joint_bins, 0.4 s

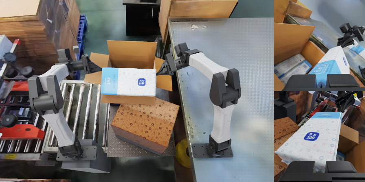R joints 17 124 99 -47 -62 -88, 414 -87 427, -12 89 -44, 92 27 29, 0. L joints 8 116 78 -8 75 9, 437 245 450, 31 -93 -18, -74 -36 57, 0. Camera -122 46 1212, 48 -1 -88, -2 -100 0

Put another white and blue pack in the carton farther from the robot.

129 142 128 138 136 124 0 126 147 132 138 127 139 0
